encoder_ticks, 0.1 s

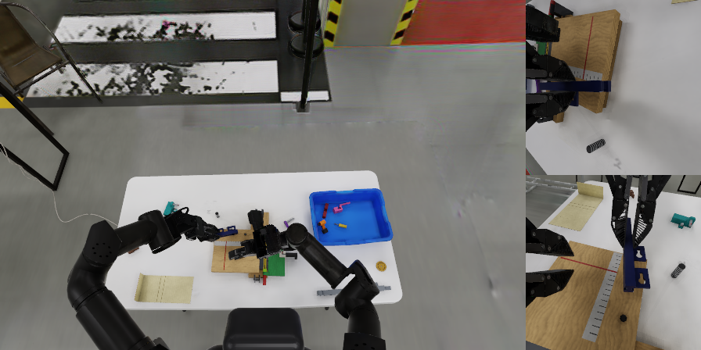R joints -46 -16 53 -77 -118 56 -44, 391 118 89, -2 60 -80, 22 -77 -59, 20. L joints 71 136 36 -89 -112 -3 27, 477 190 96, 10 -49 -86, 98 21 -1, 14. Camera 55 -30 1339, 49 2 -87, 1 -100 -2
1522,1861,2652,1175,702,2685,1552,20,2857,3590,2454,1033,771,2012,2358,14

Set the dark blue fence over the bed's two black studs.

1523,1862,2653,1175,707,2685,1556,21,2891,3684,2449,1113,743,2089,2418,0
